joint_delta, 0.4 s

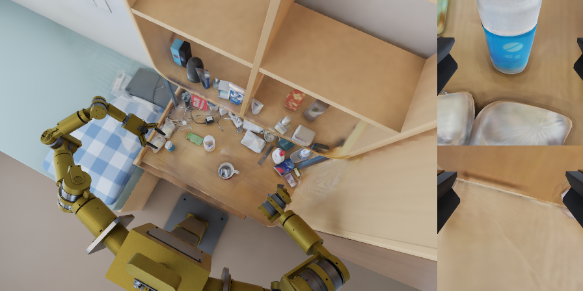R joints -111 -91 129 -113 -25 -60 142, 384 -330 232, 5 -18 -98, 96 27 0, 67. L joints 47 26 -51 -94 -106 75 57, 390 356 127, -1 -68 -73, -100 0 1, 74. Camera 255 -60 1500, 19 9 -98, 45 -89 1

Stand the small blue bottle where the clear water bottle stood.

R500500500500500500500502 L475481487504482530495506
